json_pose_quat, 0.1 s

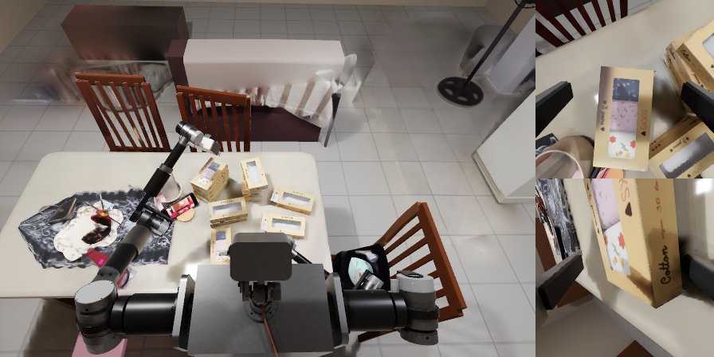R 300 141 50, 18 75 -64, -15 -62 -77, 80. L 733 230 265, 39 -18 -90, -41 -91 0, 82. Camera -132 4 1282, 57 -3 -82, -2 -100 2
{"right": {"position": [0.300, 0.141, 0.050], "rotation": [0.423, -0.898, 0.109, -0.050], "gripper": 0.080}, "left": {"position": [0.733, 0.230, 0.265], "rotation": [0.049, 0.953, -0.205, 0.216], "gripper": 0.082}}

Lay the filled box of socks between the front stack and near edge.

{"right": {"position": [0.297, 0.125, 0.055], "rotation": [0.422, -0.898, 0.109, -0.052], "gripper": 0.081}, "left": {"position": [0.734, 0.230, 0.267]}}
